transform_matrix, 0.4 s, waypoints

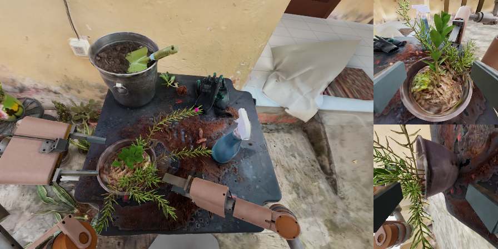R 367 87 115, 46 82 -34, -17 -30 -94, 78. L 436 276 195, -6 -94 -34, -100 7 0, 78. Camera 269 117 605, 51 -17 -84, -12 -99 12
right matrix: 0.873 -0.166 0.458 0.367 -0.487 -0.300 0.820 0.087 0.002 -0.939 -0.343 0.115; gripper: 0.078
left matrix: -0.019 -0.998 -0.065 0.436 -0.337 0.067 -0.939 0.276 0.941 0.004 -0.338 0.195; gripper: 0.078

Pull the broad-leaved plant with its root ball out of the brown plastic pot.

right matrix: 0.873 -0.165 0.459 0.367 -0.488 -0.299 0.820 0.087 0.002 -0.940 -0.342 0.115
left matrix: -0.024 -0.998 -0.053 0.446 -0.353 0.058 -0.934 0.238 0.935 -0.004 -0.354 0.173
